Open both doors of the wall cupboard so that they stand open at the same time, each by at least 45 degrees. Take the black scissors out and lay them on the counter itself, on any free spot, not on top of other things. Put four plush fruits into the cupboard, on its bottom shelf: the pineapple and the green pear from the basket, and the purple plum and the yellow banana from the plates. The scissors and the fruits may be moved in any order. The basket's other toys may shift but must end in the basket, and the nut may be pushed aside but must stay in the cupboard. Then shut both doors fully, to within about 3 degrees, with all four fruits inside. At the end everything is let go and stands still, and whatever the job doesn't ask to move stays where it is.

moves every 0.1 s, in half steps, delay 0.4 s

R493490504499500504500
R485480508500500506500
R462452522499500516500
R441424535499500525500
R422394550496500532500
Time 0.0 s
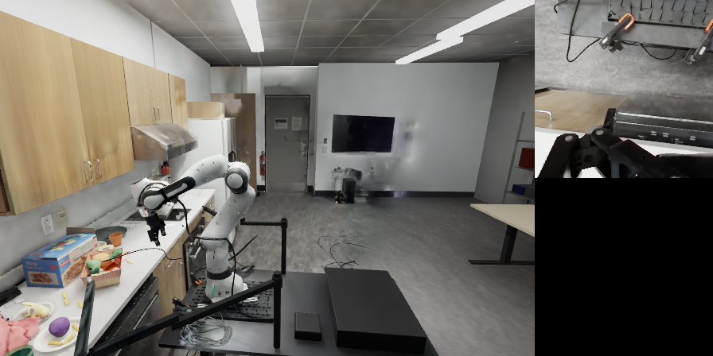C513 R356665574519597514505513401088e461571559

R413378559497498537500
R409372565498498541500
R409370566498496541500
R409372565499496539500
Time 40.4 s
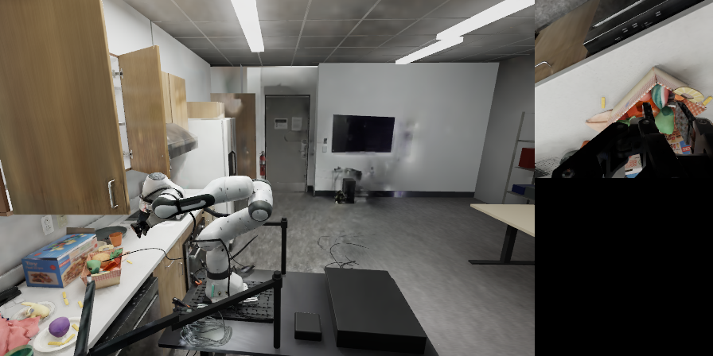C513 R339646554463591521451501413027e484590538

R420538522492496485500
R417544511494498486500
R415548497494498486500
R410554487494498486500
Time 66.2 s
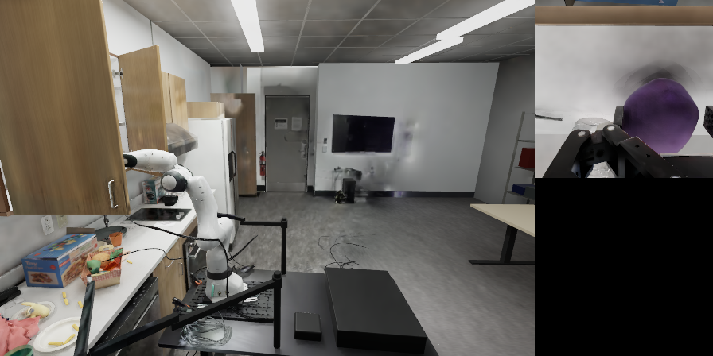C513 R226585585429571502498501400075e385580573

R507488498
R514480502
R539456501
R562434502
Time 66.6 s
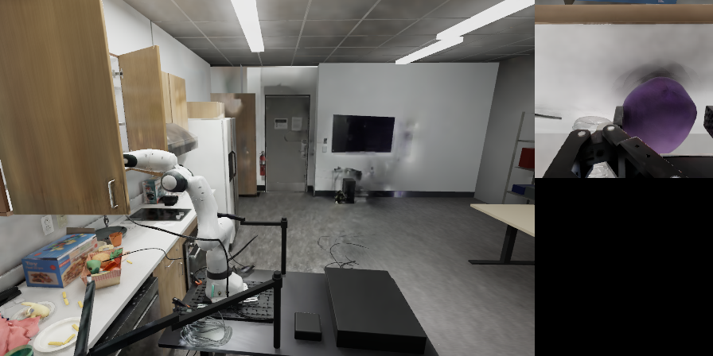C513 R226584585429571502498501400075e385579573

R569426527499500502500
R570426551499502504500
R541458573498500506500
R514492586500498508500
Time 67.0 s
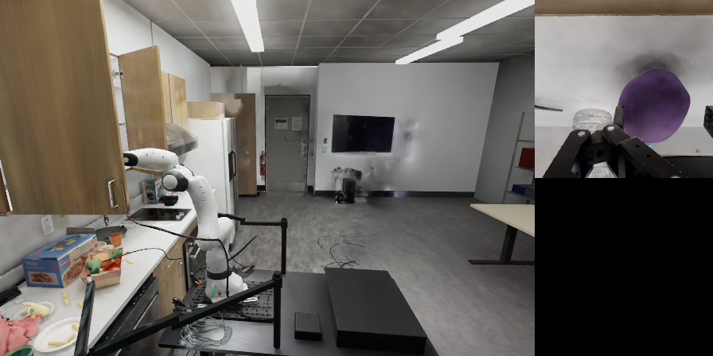C513 R228578584428569503498501400075e387578572

R488516586500496508500
R469526587500496513500
R460526584500496515500
R454524582502496515500
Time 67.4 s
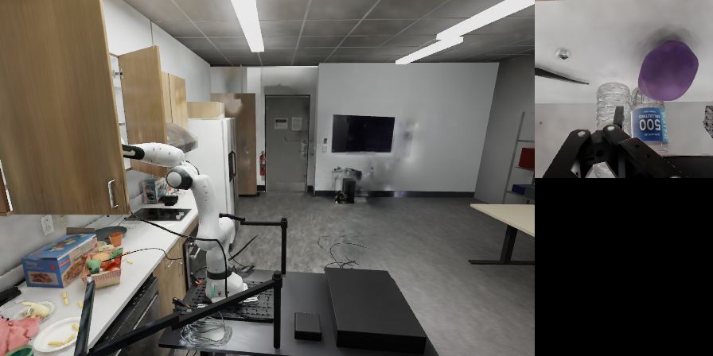C513 R235566594425566505494501400075e392575573

R452522584501496517500
R450518583501496517500
R451514579501496517500
R459508561500496515500
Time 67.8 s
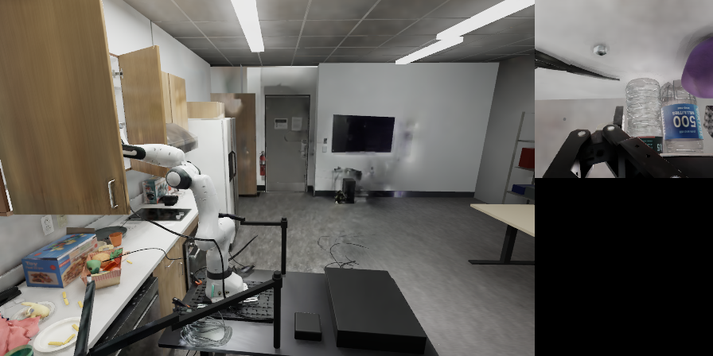C513 R232569608421561507491501400075e391576577

R462504551500494515500
R464502543500494513500
R467500540500494513500
R469502539501494511500
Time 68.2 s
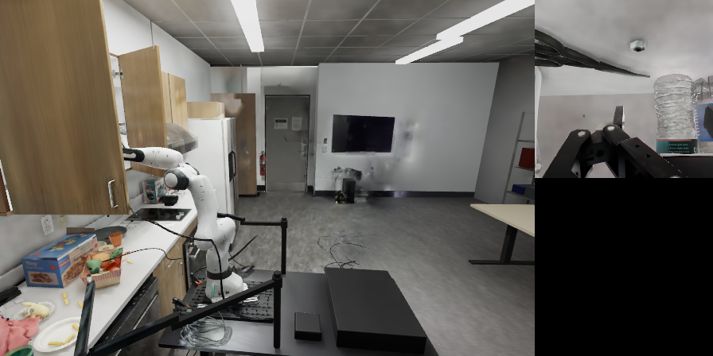C513 R227572620418556510489501401075e387579581

R471502533501494511500
R474502530502494509500
R475500526502494509500
R478500525502494509500
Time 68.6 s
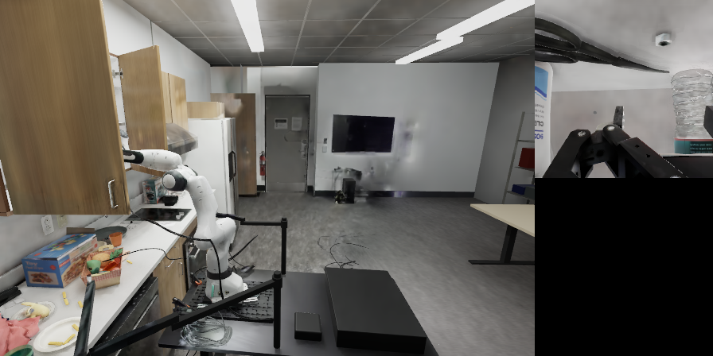C513 R224573625416553510488501401075e384582584

R478500523502494509500
R478500523500494508500
R482500518500494506500
R484500512500494506500
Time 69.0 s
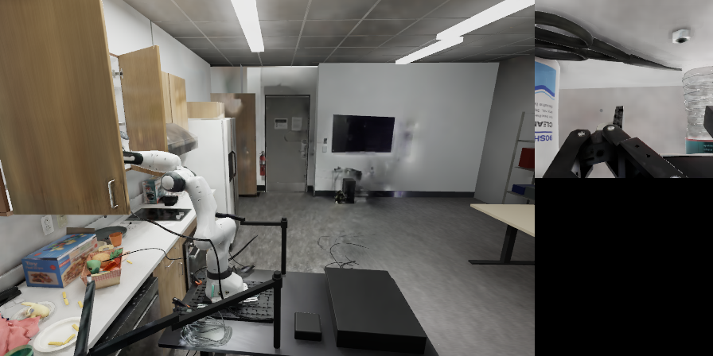C513 R223573629415551511488501401075e382584585

R487500509500494506500
R488498507501494504500
R489500507501494504500
R489500507501494504500
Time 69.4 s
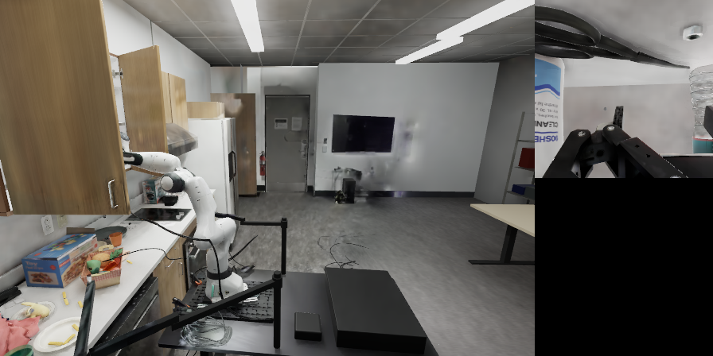C513 R221574631414550511488501401075e381585586

R492502506501494504500
R492500506
R495500503
hold
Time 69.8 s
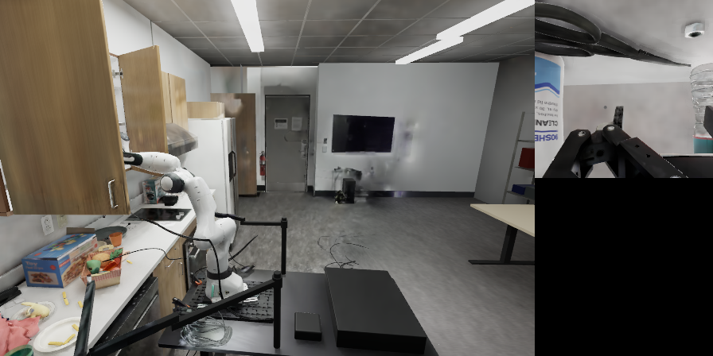C513 R221573631413549510489501401075e381586587

R499498496
R501498496
hold
hold
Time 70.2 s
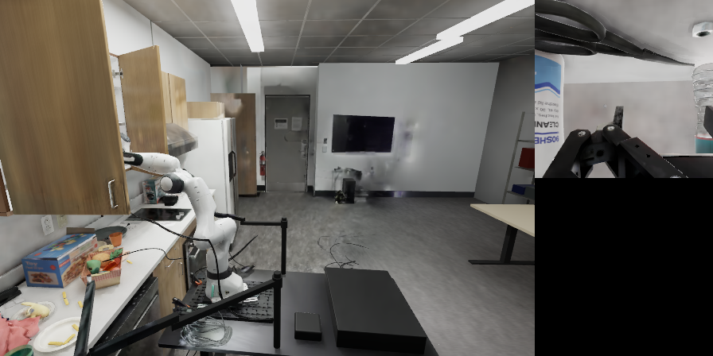C513 R220574632412548509491501400075e380587588

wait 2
R486516498500498500500
R471530498500496500500
R451548498499492502500
R437558500499492504500
R433556501501492504500
R441550503501494502500
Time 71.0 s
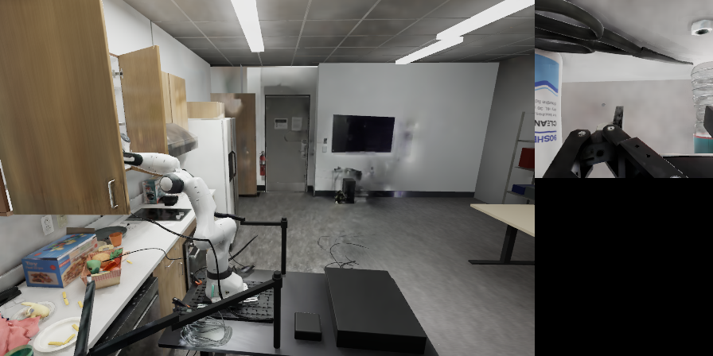C513 R219574631412548508491501400075e379589588

R451540502
R466528502
R477522501502498499500
R485518502503500497500
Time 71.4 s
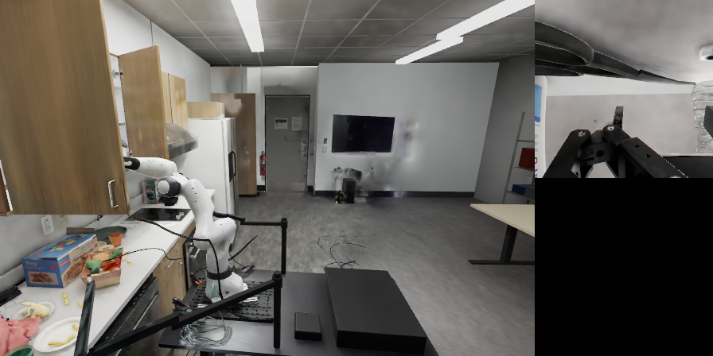C513 R212584631412548504495500400075e373594590

R491514502
R496516499502500494500
R499516498502500492500
R504514501501500490500
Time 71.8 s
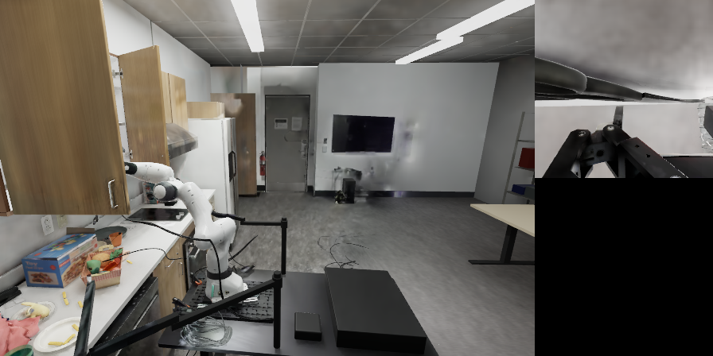C513 R208588632412547503496500400075e369600591

R508510507502500488500
R509508511502500488500
R507506511501502490500
R504506507502502492500
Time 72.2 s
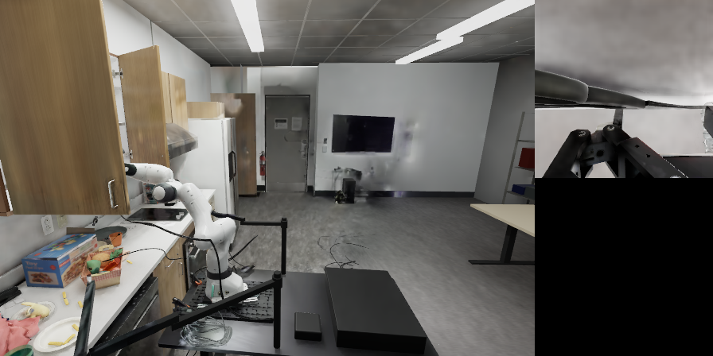C513 R207590632412548503497500400075e368602591

R501508504502502494500
R500508500502502494500
R501508498502502494500
R501508498502502494500
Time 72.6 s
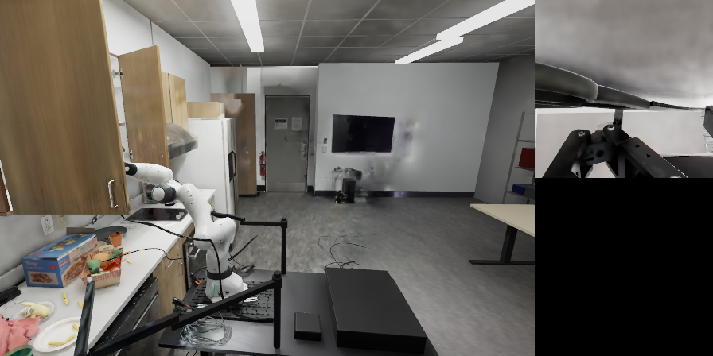C513 R208590633414550502497500400075e367603591

R501506498
R500504500
hold
hold
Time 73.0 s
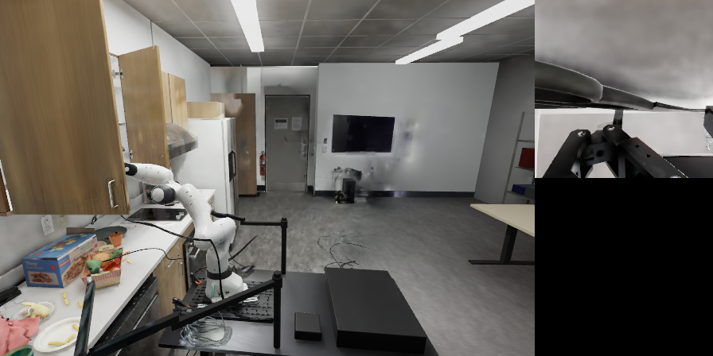C513 R208590633414551502498501400075e366604591

hold
hold
hold
hold
